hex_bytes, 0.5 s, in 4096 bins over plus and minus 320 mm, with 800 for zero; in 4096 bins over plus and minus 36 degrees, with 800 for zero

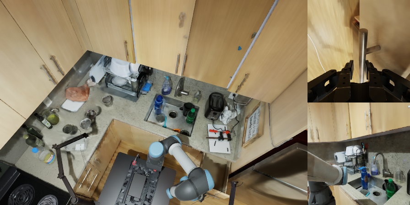R 462 1793 181, 58 81 13, 34 -38 86, 23. Camera 1876, 0 84 54, 100 0 0

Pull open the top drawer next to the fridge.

7F88157748078147F2BA5
